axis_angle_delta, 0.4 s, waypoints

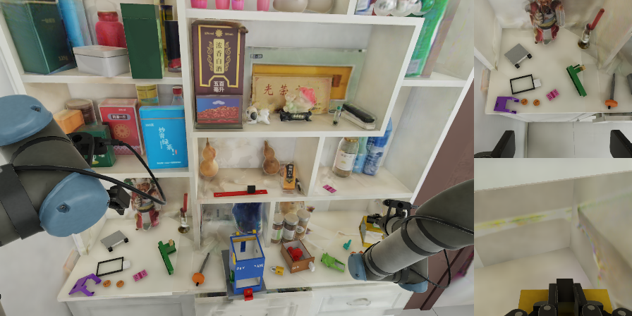R 620 -545 120, 82 -26 -51, -30 -95 0, 17. L 370 363 413, 46 -1 -89, -1 -100 1, 87. Camera -95 108 817, 86 -9 -50, -8 -100 3

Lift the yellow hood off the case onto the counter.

right position: 0.6 -0.3 -1.0; rotation: -0.39 -0.77 0.50 0.2; gripper: 0.0
